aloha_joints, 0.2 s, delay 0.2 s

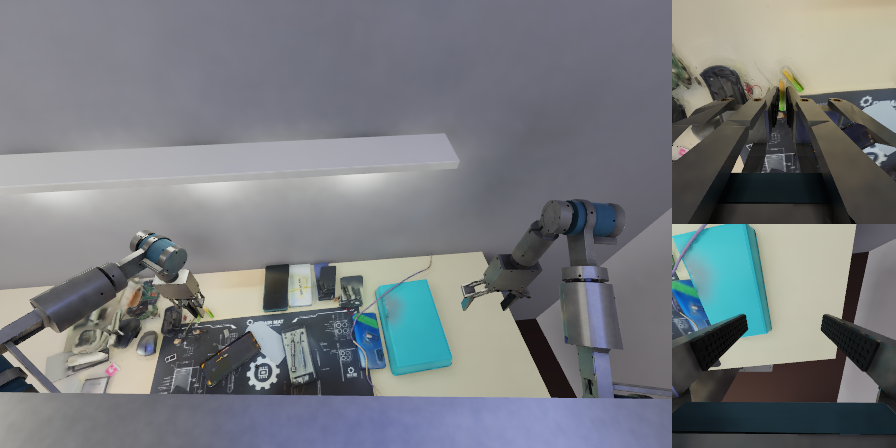R joints 124 -77 -88 -80 9 114 -6, 414 -387 191, -1 -1 -100, 1 -100 1, 92. L joints -110 -73 131 -68 -27 74 -32, 458 400 38, 0 -1 -100, 5 -100 1, 8. Torso joints 223. Base. Camera 55 0 958, 64 -1 -77, 1 -100 2
[-1.912, -1.267, 2.292, -1.187, -0.474, 1.286, -0.557, 0.09, 2.163, -1.346, -1.532, -1.388, 0.165, 1.997, -0.099, 0.99, 0.223, 0.000, 0.000, 0.000]

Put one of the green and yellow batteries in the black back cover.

[-1.837, -1.314, 2.184, -1.331, -0.364, 1.413, -1.079, 0.03, 2.163, -1.346, -1.532, -1.388, 0.165, 1.997, -0.099, 0.99, 0.223, 0.000, 0.000, 0.000]
